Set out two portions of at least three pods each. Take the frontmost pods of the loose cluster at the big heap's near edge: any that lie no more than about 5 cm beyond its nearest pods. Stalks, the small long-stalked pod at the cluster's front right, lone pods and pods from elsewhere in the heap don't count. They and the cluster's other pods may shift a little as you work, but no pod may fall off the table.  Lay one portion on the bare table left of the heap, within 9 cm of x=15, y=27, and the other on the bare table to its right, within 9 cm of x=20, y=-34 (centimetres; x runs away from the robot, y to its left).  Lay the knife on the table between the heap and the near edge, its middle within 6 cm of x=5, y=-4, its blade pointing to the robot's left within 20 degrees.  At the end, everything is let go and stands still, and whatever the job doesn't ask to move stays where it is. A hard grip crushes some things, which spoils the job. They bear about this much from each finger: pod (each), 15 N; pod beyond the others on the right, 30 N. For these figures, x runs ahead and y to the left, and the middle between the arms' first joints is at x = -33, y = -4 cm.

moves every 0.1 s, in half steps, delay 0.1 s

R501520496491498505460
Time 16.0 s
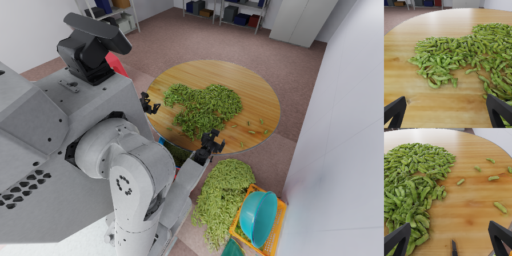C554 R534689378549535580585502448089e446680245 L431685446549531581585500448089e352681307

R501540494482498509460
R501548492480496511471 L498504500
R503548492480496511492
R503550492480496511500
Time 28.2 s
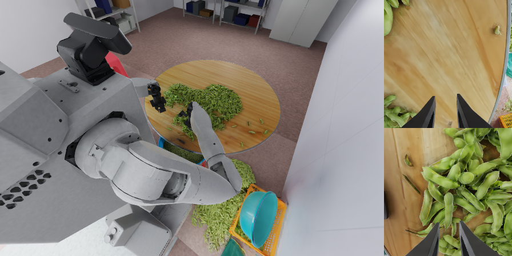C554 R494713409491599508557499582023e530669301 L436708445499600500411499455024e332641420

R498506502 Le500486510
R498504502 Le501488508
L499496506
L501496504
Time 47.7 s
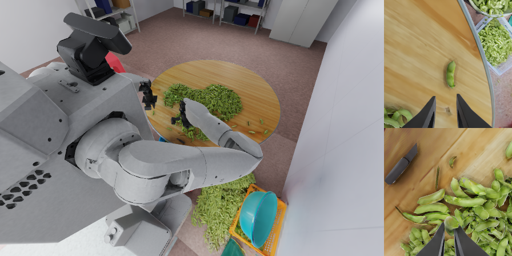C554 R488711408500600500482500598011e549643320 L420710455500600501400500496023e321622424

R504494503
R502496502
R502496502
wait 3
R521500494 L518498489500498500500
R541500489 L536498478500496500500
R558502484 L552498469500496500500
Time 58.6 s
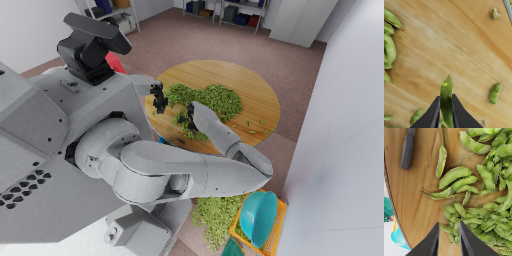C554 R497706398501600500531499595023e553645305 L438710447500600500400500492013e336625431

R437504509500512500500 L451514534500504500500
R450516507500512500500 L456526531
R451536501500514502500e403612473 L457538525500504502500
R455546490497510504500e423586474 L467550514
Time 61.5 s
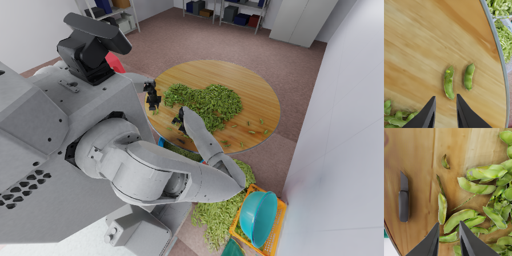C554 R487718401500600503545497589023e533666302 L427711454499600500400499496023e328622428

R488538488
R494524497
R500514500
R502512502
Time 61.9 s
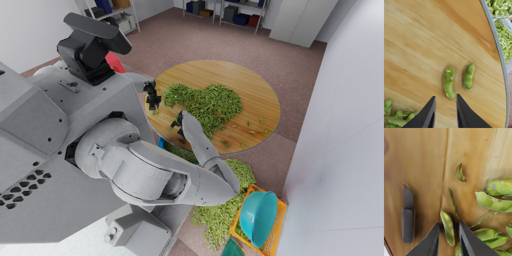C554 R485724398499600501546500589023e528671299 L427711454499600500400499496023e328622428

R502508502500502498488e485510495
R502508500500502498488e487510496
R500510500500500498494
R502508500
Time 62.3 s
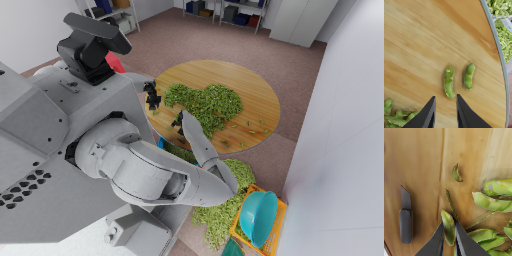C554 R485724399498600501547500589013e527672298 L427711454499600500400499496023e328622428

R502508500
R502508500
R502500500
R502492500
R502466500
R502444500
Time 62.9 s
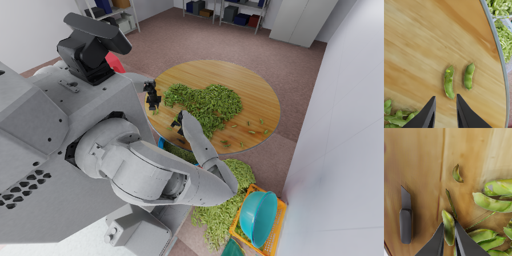C554 R484724398499600500546500589012e527671299 L427711454499600500400499496023e328622428

R505428505e526480513
R513426508e518484511
R506456503
R500486500
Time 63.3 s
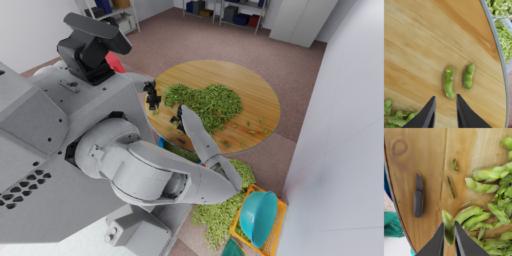C554 R485711399499600501546500589012e530669301 L427711454499600500400499496023e328622428

hold
hold
hold
hold
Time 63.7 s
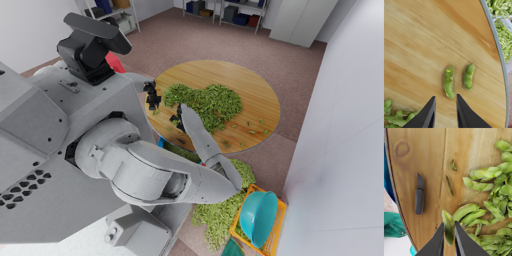C554 R484710399499600501546500589012e531668301 L427711454499600500400499496023e328622428

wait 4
R520500500500494500500 L517500487500498500500
R541500499500488500500 L533498473
R559500498500486500500 L547498464500496498500
R563500497500486498500 L557498455
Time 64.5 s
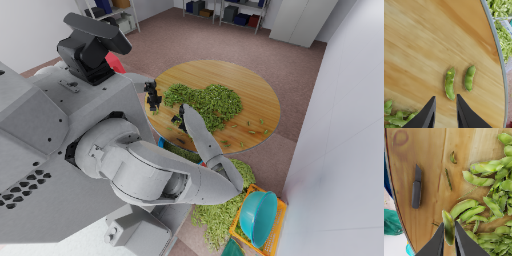C554 R491710399498600501540500592012e533667299 L431710451499600501400499493023e330623429

R560500496500484498500 L555498455498498500500
R558500496500484500500e541468487 L552498458
R557500498500486500500e544462490 L552500458498498498500
R571494502500486498500 L554498457
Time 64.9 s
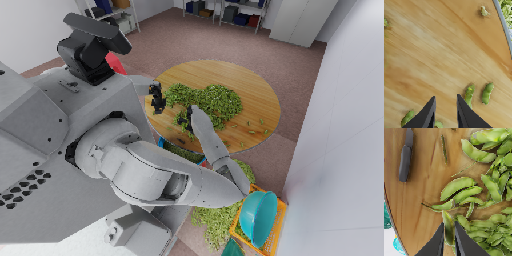C554 R500712397497600499529502596012e538663296 L440709444499600500400499491023e337627430

R572490507503486496500 L550498456500498500500
R561496501500486500500 L552498458e541532499
R557498498500486500500e540460493 L554498457498498498500e541534497
R559498500500486500500e544454494 L553502454
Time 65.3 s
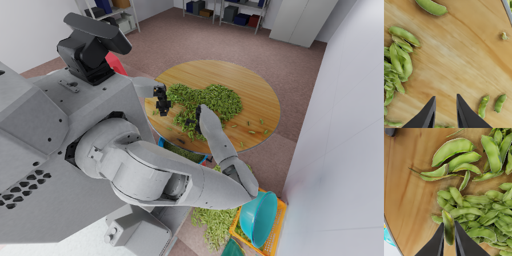C554 R511712397498600500520500598012e544658294 L448707439499600501401499489023e343630431

R573490503501486496500 L546506449498498502500
R574488509503486496500 L549502454
R561494501502486500500 L552500456500498498500
R557496498502486500500e528466491 L552500456
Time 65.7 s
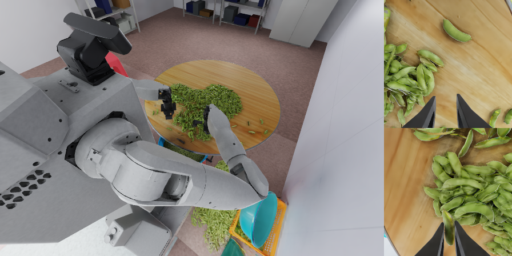C554 R525711398499600501508500600012e551651292 L458707430499600500401500486023e352635431

R560498496500486500500e530464493 L550500458500498500500
R567492502500486498500 L550500456498498500500
R569488510502486498500 L552498456500498498500
R562492505500484498500 L550498460500498500500
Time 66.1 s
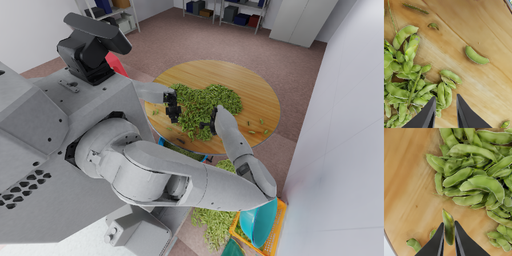C554 R536711397498600500498500600012e555646290 L467707422500600500401500484023e360639431

R559500500500486500500 L550498458500498500500
R557506500502486500500 L552498458500496500500
R553518499502486500500 L552498458e554504504
R547528500500486500500e508488503 L552498460500498498500e556498504
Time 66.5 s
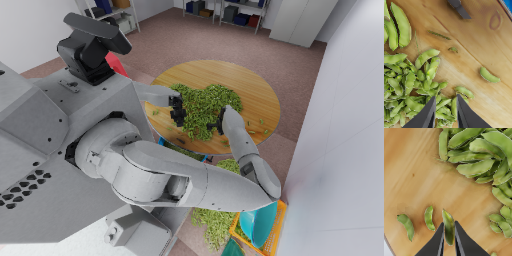C554 R547713396498600500487500599012e556644290 L475707414498600500402498481023e370641431

R533540500500486500500e503496509 L553494463
R522544504500484500500 L555492465501498496500
R511540504500490498500 L554498461500496498500
R499538504 L552504458
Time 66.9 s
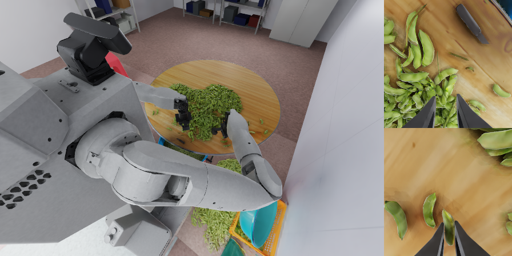C554 R555722396500600499479501598012e557643290 L485706408500600500402500478023e379642431

R493520505500498502512 L543516465500498500500e549502497
R493506505502500502512 L532526471e539500497
R495488503502500502507 L518522489
R496476501 L510514500
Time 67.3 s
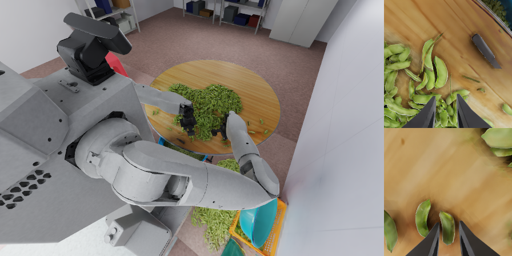C554 R553724397499600500478500598023e556644291 L491710402499600500402499478023e387643430

R498452500 L504512501
R501432504 L502512498
R505428507 L502510498
R507436507502500498527 L502510498
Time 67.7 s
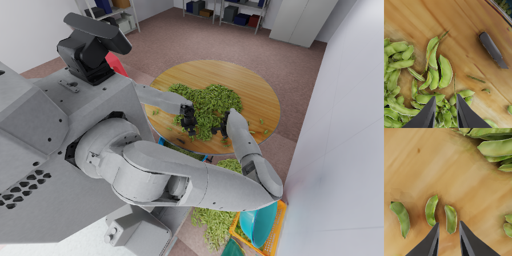C554 R552714396498600499478500598023e558642290 L491711403499600500403499477023e387643429

R501450504500500498527 L501510496e504496503
R500462502500500500515 L501510494e504496503
R497468504 L501506496
R500474502 L508498503
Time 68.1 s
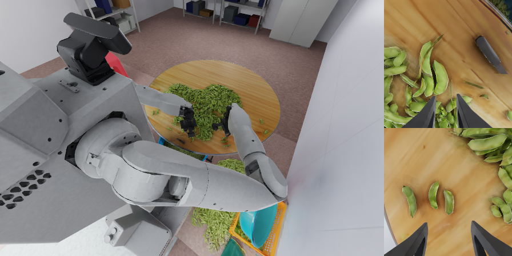C554 R552707396498600499478501598050e560639289 L490714402498600500403498478023e387643429

R501476504 L508498501
R501478504 L506500499
R501480504e512480502 L505502497
R501486504e512480502 L502504498
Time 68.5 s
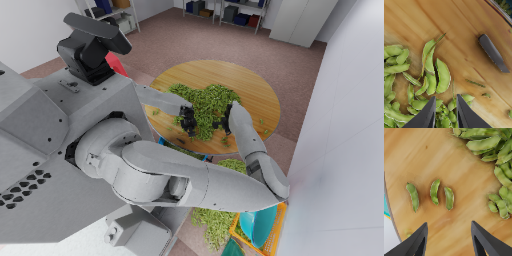C554 R552704396498600498479501598050e560637289 L491713402499600500403499477023e387643429

R505486505 L500508500
R503488507 L500510500
R497494504 L500510498
R497496504 L500506498
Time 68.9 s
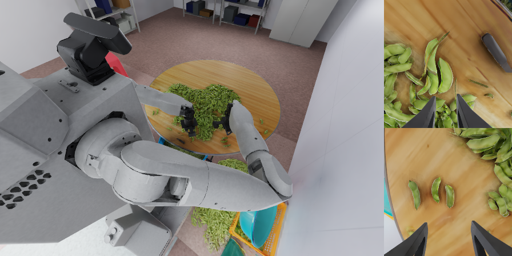C554 R553703396499600499479501598050e562635289 L491714403499600501403500477023e388643429

R497496504 L498504498
R499496504 L498504498
L498504498
L498504498
L498504498
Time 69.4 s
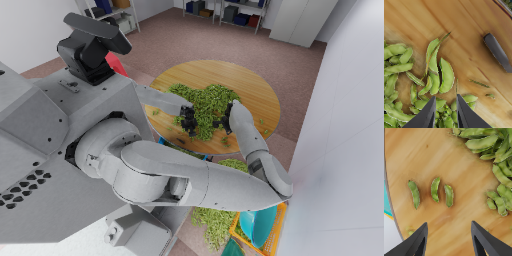C554 R553703396499600499479501598050e562635289 L491714403500600501403500477023e388643429

L498504498
hold
hold
hold
hold
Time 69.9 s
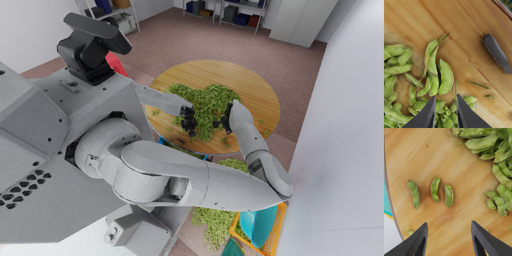C554 R553703396499600499479501598050e562635289 L491714403499600500403499477023e388644429

hold
L497520491500494500500
L495542483500490500500
L493548483498494502500
L494542487
L500528498
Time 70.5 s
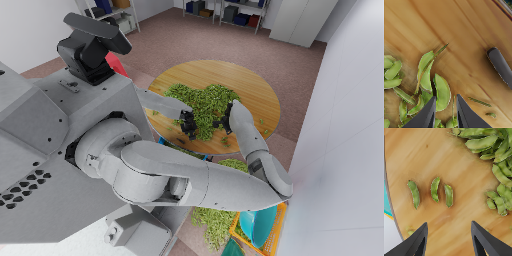C554 R553703396499600499479501598050e562635289 L490722400499600500404499473023e388647427

L500520500
L498516502e494516489
L498512500e494516489
L497508495498500500492
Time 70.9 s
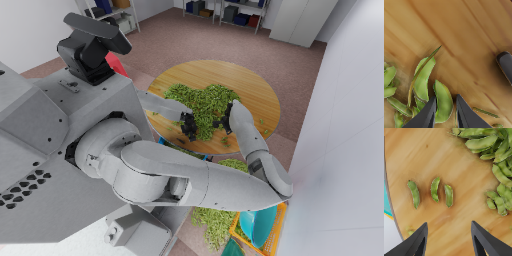C554 R553703396499600499479501598050e562635289 L491725401500600500404500473023e387649425

L499506496500500500492
L496506497
L496506497
L496506497
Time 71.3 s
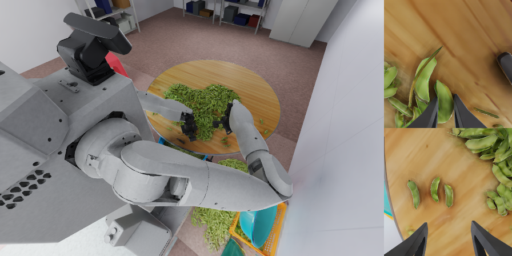C554 R553703396499600499479501598050e562635289 L491725401500600500404500473017e387650425

L496506497
L496498497
L496490497
L496464497
L498438500
L501424504
L505420517
L501450516
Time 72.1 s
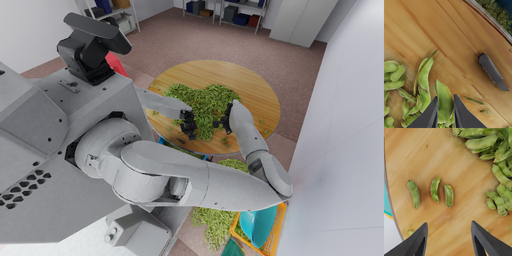C554 R553703396499600499479501598050e562635289 L491713399499600500404499474017e387647427

L498480510
L497496506
L493500503
L495498505
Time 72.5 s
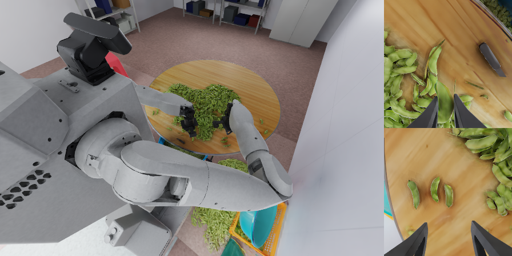C554 R553703396499600499479501598050e562635289 L492710400500600501403500474017e388645428

L497498506
hold
hold
hold
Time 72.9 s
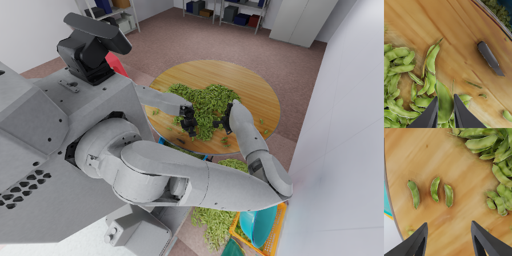C554 R553703396499600499479501598050e562635289 L491710400500600500404500473017e386644429

L485498516500502500500
L468500531500504500500
L455502545500504500500
L453502549500504500500
L455500547
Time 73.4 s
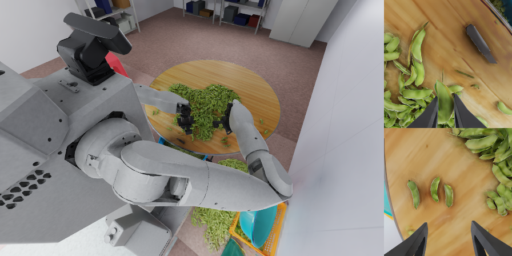C554 R553703396499600499479501598050e562635289 L483711407499600500403499476017e379642430

L456498543500504500500
L458498543500506498500e455474514
L457498545e453474512
L457494549502504500500
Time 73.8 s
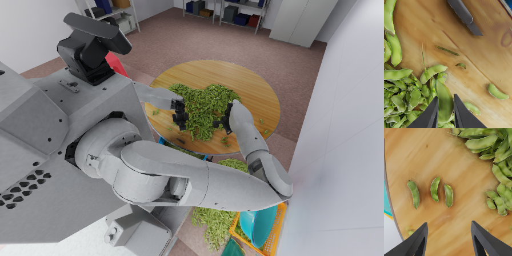C554 R553703396499600499479501598050e562635289 L476711413499600499402499479017e371640432

L459496550502504500500
L459496546502506498500
L457498545
L455496545500504500500
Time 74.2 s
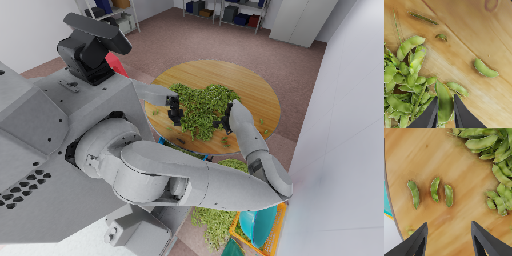C554 R553703396499600499479501598050e562635289 L466711423499600500402499482017e361635433

L457498547500504500500
L459496548500504498500
L459496548500504498500
L457496547502504500500
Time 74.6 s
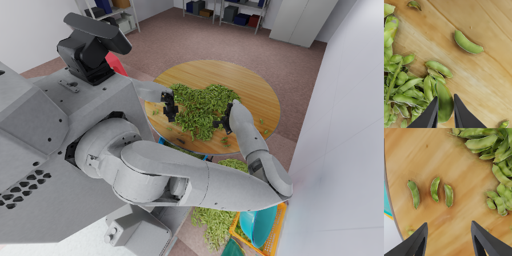C554 R553703396499600499479501598050e562635289 L458711430499600499401499485017e354632434

L457496547502504500500
L459496546500506498500e459490493
L457498547e459492491
L455500549502504498500
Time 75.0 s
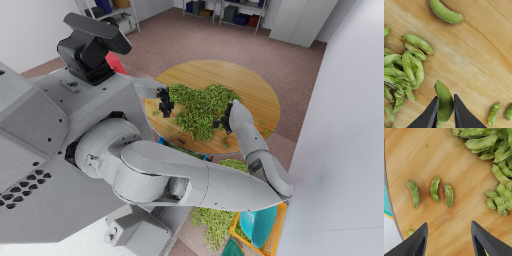C554 R553703396499600499479501598050e562635289 L451709439500600500401500489017e346629433

L448510540
L452510540500504502500
L456510543500504502500
L460522542500504500500
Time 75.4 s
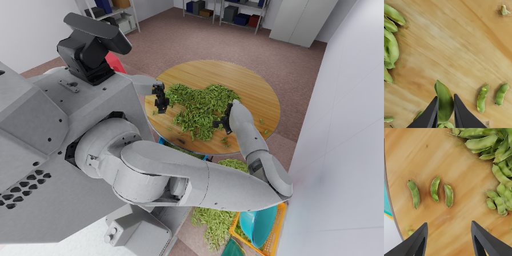C554 R553703396499600499479501598050e562635289 L441711449499600500400499492017e339626432

L463532536500504500500
L469546525500506500500
L477556514
L489554502
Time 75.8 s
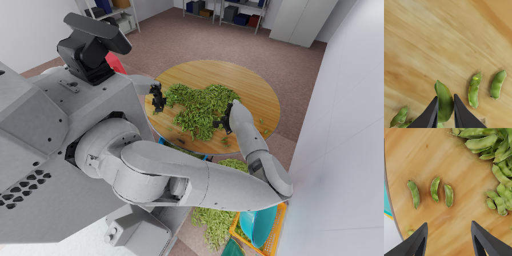C554 R553703396499600499479501598050e562635289 L435718455500600500400500494017e337626430

L496548499
L507526495500504500508e509522494
L512510492500504500508e505516495
L508504491498502500506
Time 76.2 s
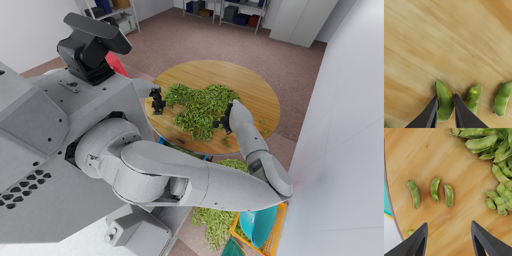C554 R553703396499600499479501598050e562635289 L434724456499600501400499494023e337629429

L503504492
L503502496
L503502494
L505490497
L502476498
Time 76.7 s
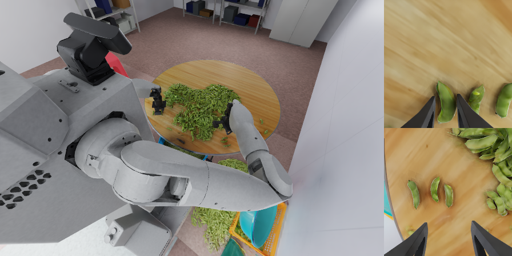C554 R553703396499600499479501598050e562635289 L434724455499600500400499495024e337629429

L502440500
L502410502
L500390514505498497526
L498388520505498497526
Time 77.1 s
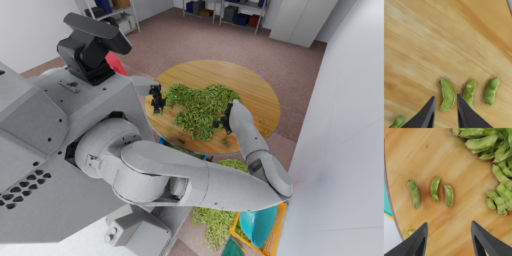C554 R553703396499600499479501598050e562635289 L435710453499600499400499496035e335625430

L496434511502500498515
L499476508
L497498504e497506495
L496504499e497508495
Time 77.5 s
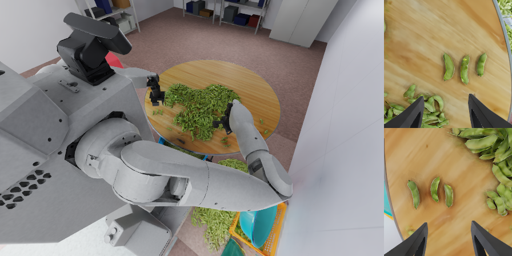C554 R553703396499600499479501598050e562635289 L435701455500600500400500496049e332621431

L496504499
hold
hold
hold
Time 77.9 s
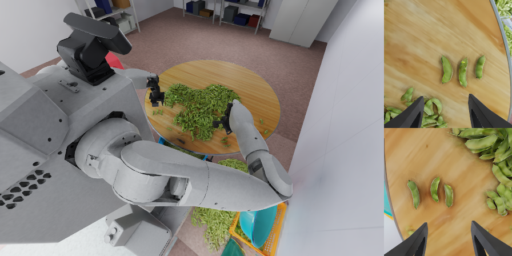C554 R553703396499600499479501598050e562635289 L434702454499600500400499496049e332622430

hold
hold
hold
hold
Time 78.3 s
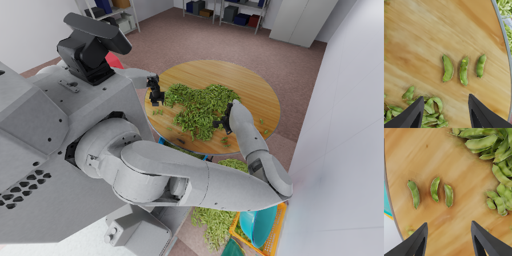C554 R553703396499600499479501598050e562635289 L435701455500600500400500496049e332622430

hold
hold
hold
hold
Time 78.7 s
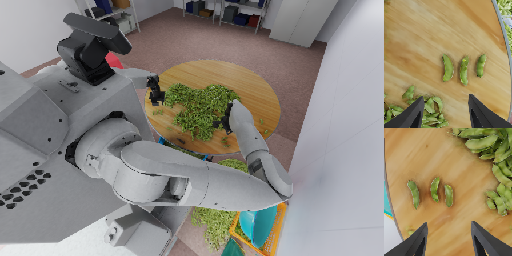C554 R553703396499600499479501598050e562635289 L435701455500600500400500496049e332622430

hold
hold
hold
hold
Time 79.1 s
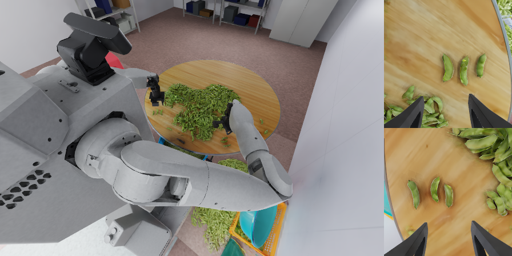C554 R553703396499600499479501598050e562635289 L435701455500600500400500496049e332622430

hold
hold
hold
hold
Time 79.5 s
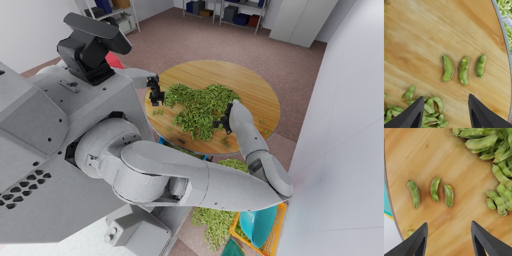C554 R553703396499600499479501598050e562635289 L435701455500600500400500496049e332622430

done
